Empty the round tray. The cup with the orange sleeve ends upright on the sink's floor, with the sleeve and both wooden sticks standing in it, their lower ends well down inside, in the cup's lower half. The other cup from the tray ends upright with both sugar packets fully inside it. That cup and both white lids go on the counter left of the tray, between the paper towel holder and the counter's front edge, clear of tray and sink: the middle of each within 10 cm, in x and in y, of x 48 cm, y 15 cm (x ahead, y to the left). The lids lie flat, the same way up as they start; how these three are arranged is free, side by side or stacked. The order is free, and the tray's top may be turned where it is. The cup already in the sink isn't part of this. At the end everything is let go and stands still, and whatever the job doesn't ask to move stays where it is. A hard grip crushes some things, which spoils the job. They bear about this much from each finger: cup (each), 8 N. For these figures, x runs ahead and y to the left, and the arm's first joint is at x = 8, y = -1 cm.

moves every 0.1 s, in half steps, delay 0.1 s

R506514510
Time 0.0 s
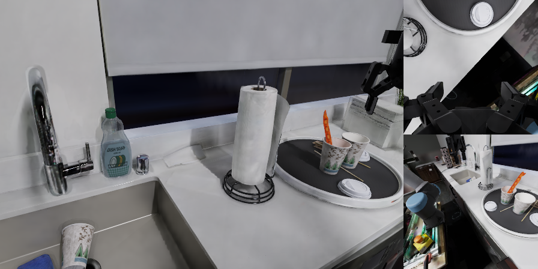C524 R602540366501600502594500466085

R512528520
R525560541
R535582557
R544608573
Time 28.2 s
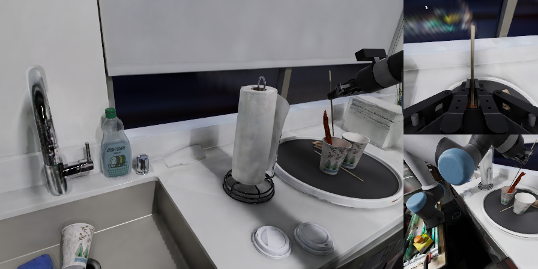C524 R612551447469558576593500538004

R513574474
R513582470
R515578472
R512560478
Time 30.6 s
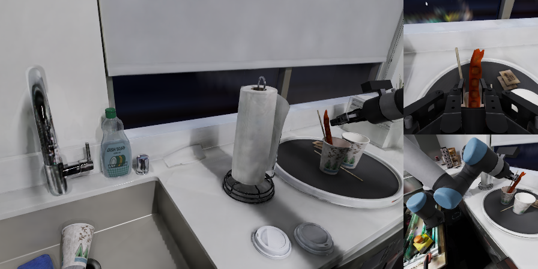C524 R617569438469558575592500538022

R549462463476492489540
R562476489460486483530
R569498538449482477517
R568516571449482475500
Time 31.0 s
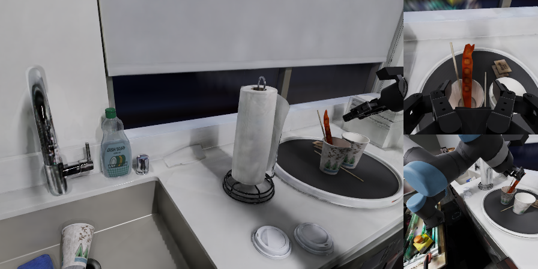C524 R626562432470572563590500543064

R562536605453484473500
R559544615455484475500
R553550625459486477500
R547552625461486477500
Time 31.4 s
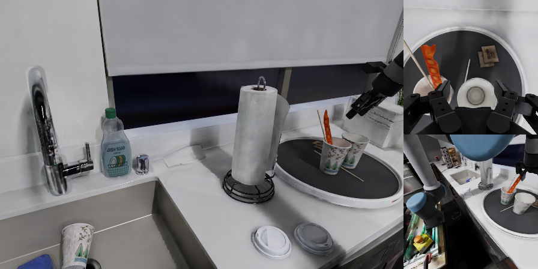C524 R637566448477589539586500551066

R525564623459486473500
R507574620457484469500
R474586611455484467500
R454592599455486467500
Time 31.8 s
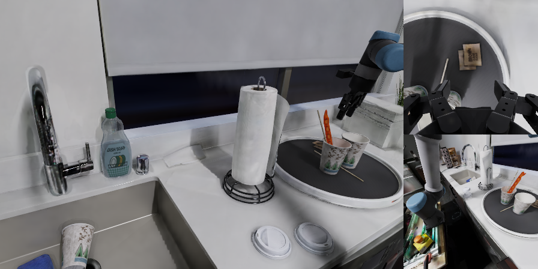C524 R643576471490599514581500558066

R438588575461488471500
R433580559467490475500
R447560535478492482500
R459546525484496488500
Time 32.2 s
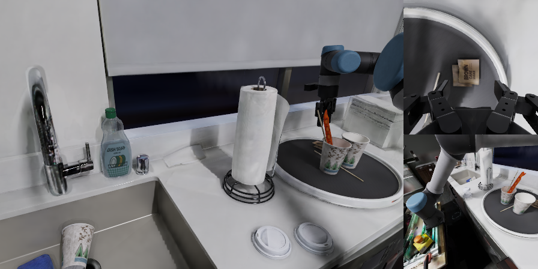C524 R633591487511599488576500565066

R480524508492498494500
R488516502
R496510496
R496508498
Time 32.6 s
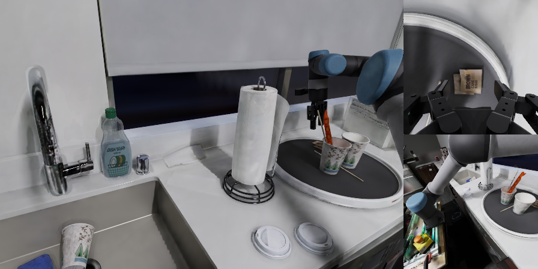C524 R630595490514598484575500566066

R496506498
R496506498
R498506498
R498504498
R500504500
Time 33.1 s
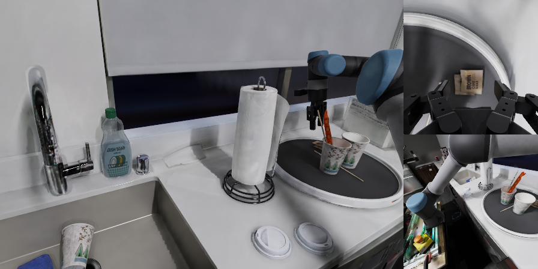C524 R629595489515598483575500566066

hold
hold
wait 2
R504518496
R506534492
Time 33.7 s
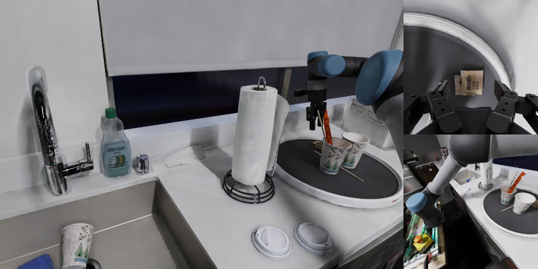C524 R629596489515597483575500566066

R512562488
R516574488
R514562490
R510540492
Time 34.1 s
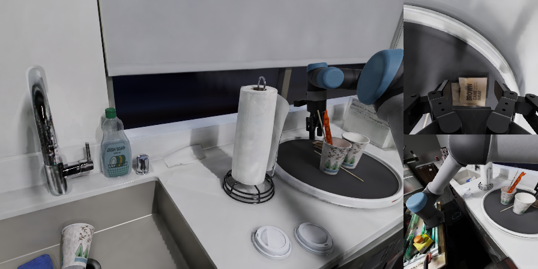C524 R631606487515597483575501566066

R506516496
R506504500
R504494502
R504494502
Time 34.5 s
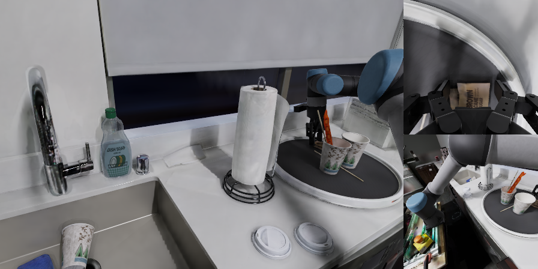C524 R631612486515597483575500566066

R504496500500500500464
R504494502500500500464
R502494502500500500465
R502496502500500500481
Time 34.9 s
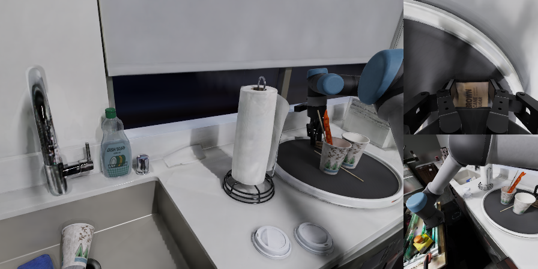C524 R632611486515597483575501566047

R500500500500500500485
R500500500500500500485
R500500500500500500485
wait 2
R500482500
R500464502500500498490
R502422496504500504490
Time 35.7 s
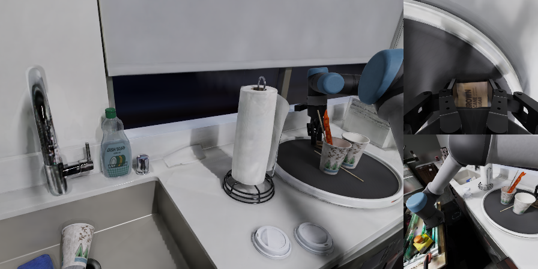C524 R632610486515597482575501566044

R504390492510500510490
R511366470533498529490
R517364454549496543490
R524368429561496555490
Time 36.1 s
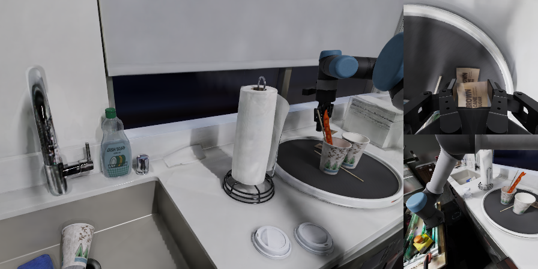C524 R633591484504600494575501567044

R526366427563496557490
R524398407563498557490
R520422396563500557490
R511462386557502553490
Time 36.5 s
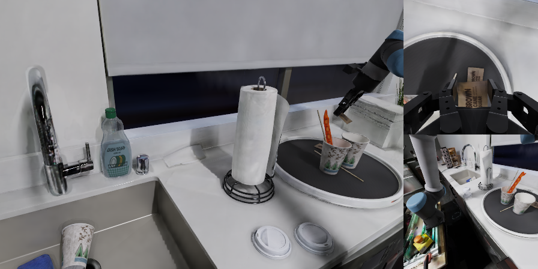C524 R638570469469590532573500568044

R510486388553502549490
R504504414539502535490
R503504438529502523490
R499502472512502512490
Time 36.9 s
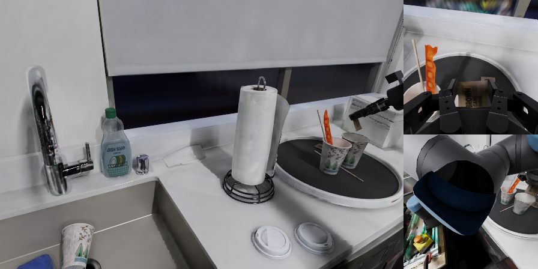C524 R640567452449566556574500567044

R500500488504500504490
hold
hold
hold
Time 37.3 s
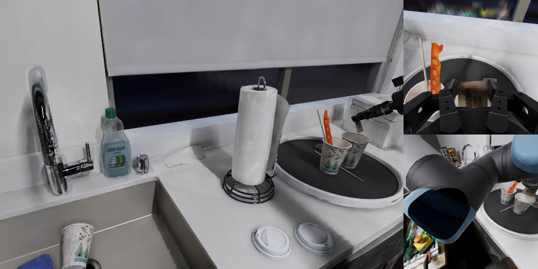C524 R640567448447561559574500567044

hold
R500520496
R502538494
R506564492
R508574492
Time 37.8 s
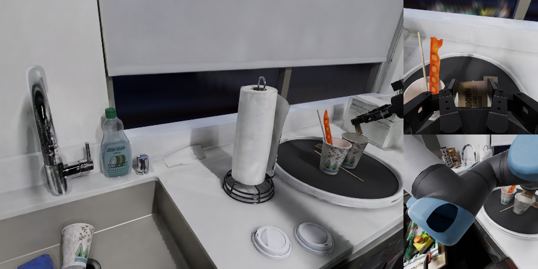C524 R640571448447561559574500567044

R508566492
R506546494
R502522496500500502514
R500512498500500502511
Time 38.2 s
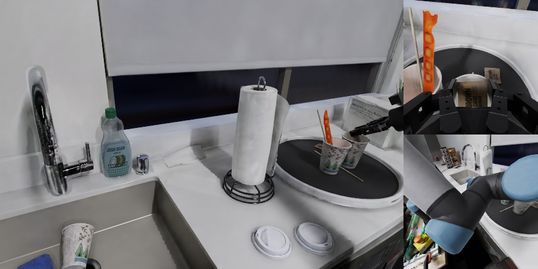C524 R641581447447561559574500567044

R500506498500500502511
R502506498
R502506498
hold
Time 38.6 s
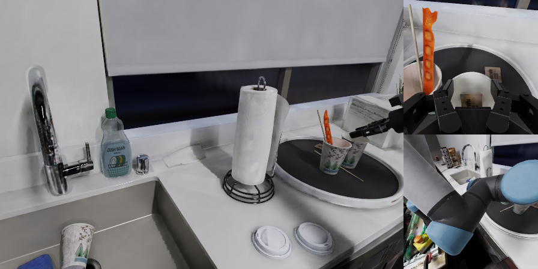C524 R641582446446560559574500567056

hold
hold
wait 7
R500480498
R498460498502500502500
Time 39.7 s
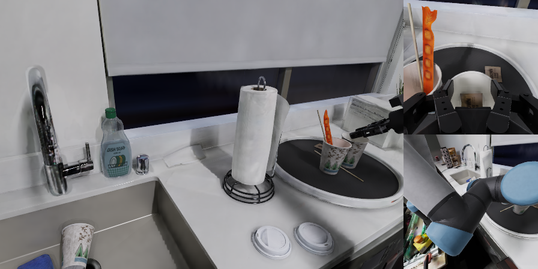C524 R641582446446560559574501567056

R500432508496500494512
R504420522490500488512
R505446552473502473511
R504484572461502465500
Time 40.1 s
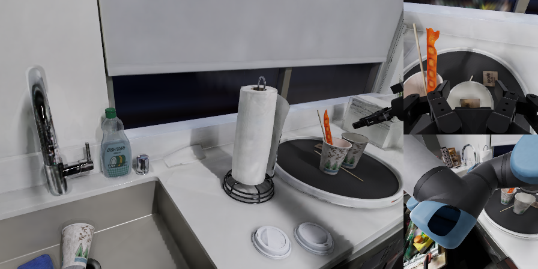C524 R642572448449565556574501567067

R500526598449502453500
R500542608445500449500
R482566610441502447500
R466578603441504447500
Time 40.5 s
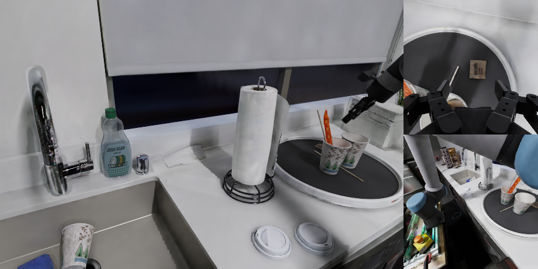C524 R642577465472591531575500566067

R448584581445504453500
R441580567451504457500
R449560543467502471500
R463544531478502478500
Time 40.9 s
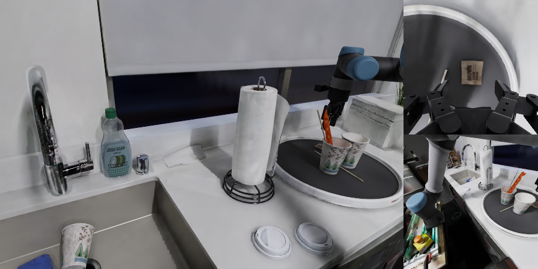C524 R634592480500600499577501564067

R482518512492502492500
R490506506
R498496500
R498494502
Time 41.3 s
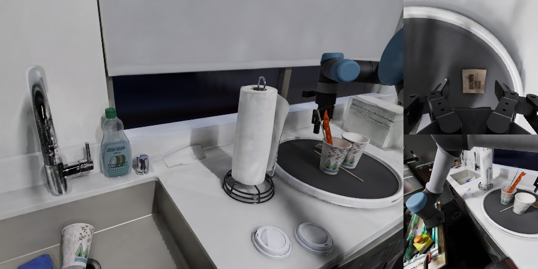C524 R631596482506599492578501563067

R498494502
R498494502
R500494500
R500496500
R500496500
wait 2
R502516500
R504534500500502498500
R506564498
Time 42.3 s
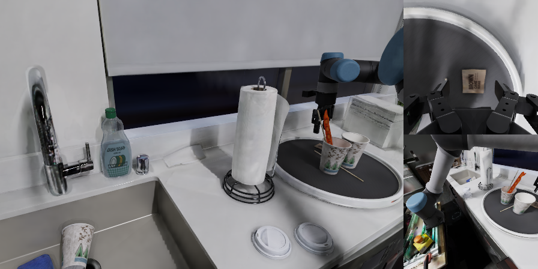C524 R631597482506600492578500563067

R510584496498504500500
R508578494
R506560494
R502532496
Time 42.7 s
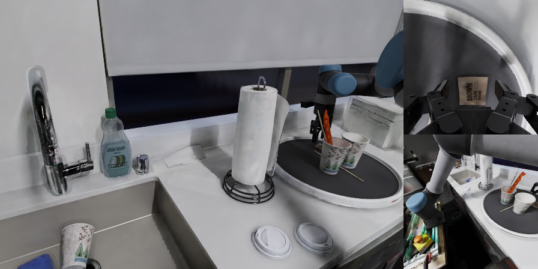C524 R632608482507599492579500562067

R502520496
R502512498
R502512498
R502510498500500500463
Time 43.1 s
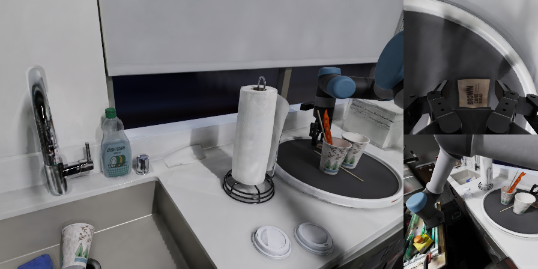C524 R632610482506599492579500562067

R502508498500500500463
R502506500500500500463
R502502500500500500479
R502500498500500500494
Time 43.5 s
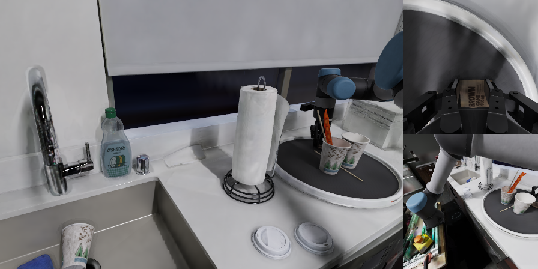C524 R632611482507599492579500562033

R502502498
hold
hold
R500500498498500500538
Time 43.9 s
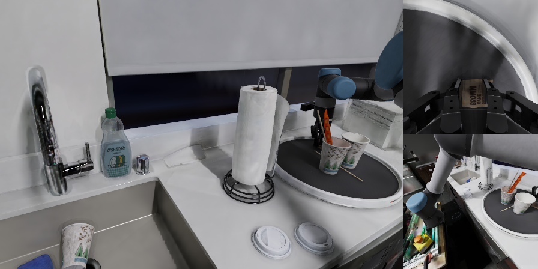C524 R632611482507599492579500562030

R500500498498500500538
R500500498500500500537
R500500500500500500524
R500498500500500500511
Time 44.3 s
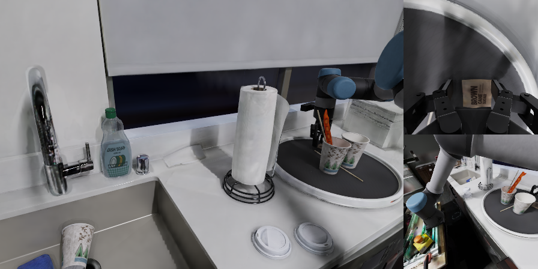C524 R632611481506599492579500562062

hold
hold
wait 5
R498482502
R498466504
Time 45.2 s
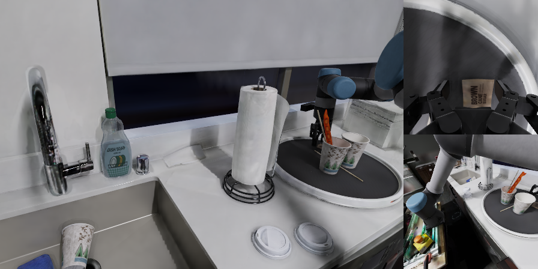C524 R632611481506599491579500562068

R496436506
R494418508
R492422506
R492442506
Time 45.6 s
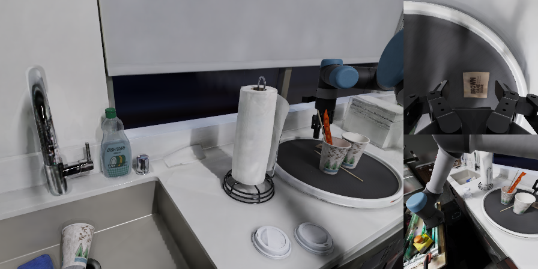C524 R632600482506599491579500562068

R494470502
R496484502
R496496500
R496498500
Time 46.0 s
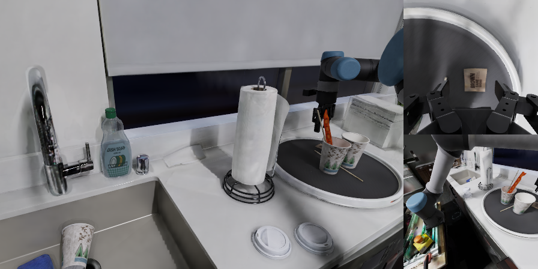C524 R631595483507599491579500562068

R496498500
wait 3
R506520502
R514542504
R516572502500502500500
R516592498
R512582494
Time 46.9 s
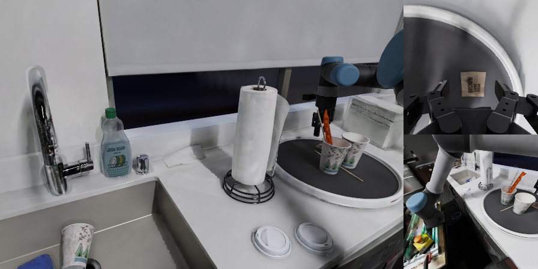C524 R632600483507599492579500561068

R508562494
R504534496
R504522496
R504514498
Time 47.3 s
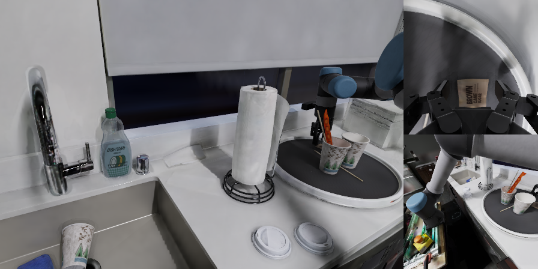C524 R633610483507599492579499561068

R504512498
R504512498498500500462
R504510498498500500462
R504508498500500500463
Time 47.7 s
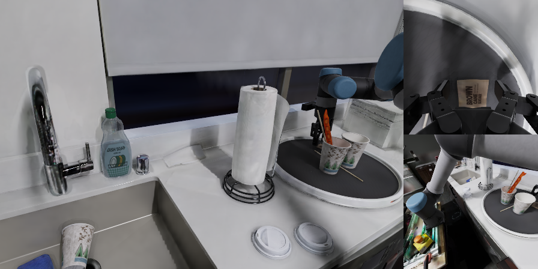C524 R633611483507599492579500561059

R502504498500500500479
R502504498500500500495
R500506498
R500506498
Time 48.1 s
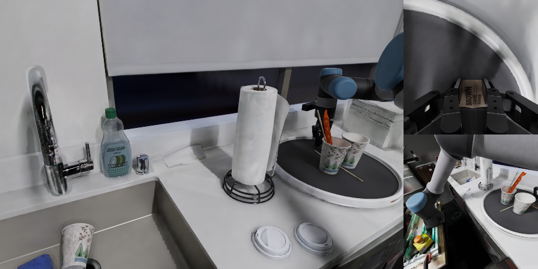C524 R634611483507599492579499561030

R500506498
R500506498
R500506498
R500506498
R500506498
R500506498
R500506498
R500506498
R500504498500500502536
R500500496504500504536
R502500494506500506535
R502498494506500506521
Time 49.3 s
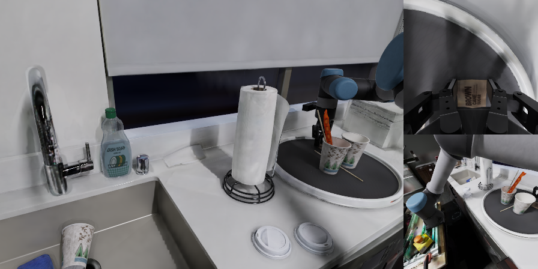C524 R634611483506600493579500561044

R502498498504500504509
R500496500
R500494502
R500492502
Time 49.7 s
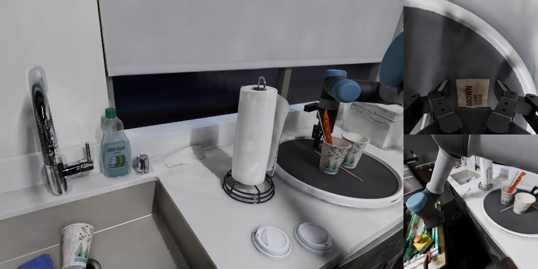C524 R634612482503600495579501561066

R500492502
R500494502
R500496500
hold
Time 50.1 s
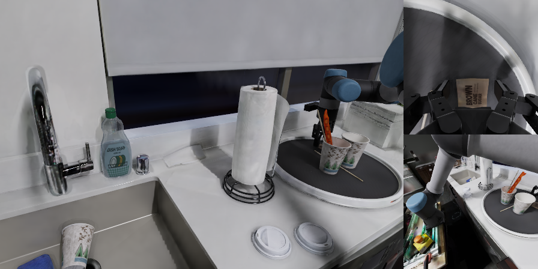C524 R634611482503600496579500561066

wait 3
R502502502
R502506502500498500500
R502508500
R500510500
